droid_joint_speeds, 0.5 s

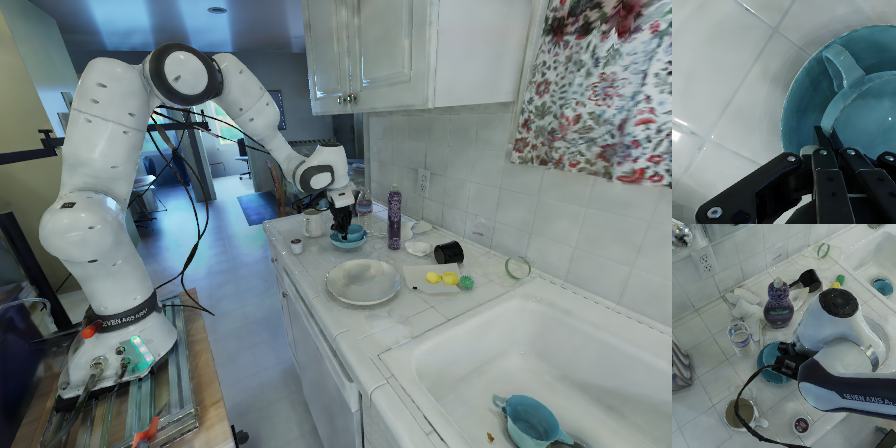R joints 2 27 5 -116 8 153 61, 640 82 59, 16 11 -98, 86 47 19, 3. Camera 158 -687 486, 47 80 -38, 85 -53 -7

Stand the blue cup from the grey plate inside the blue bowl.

[0.00, 0.03, 0.00, 0.00, 0.00, 0.02, 0.00, 1.00]
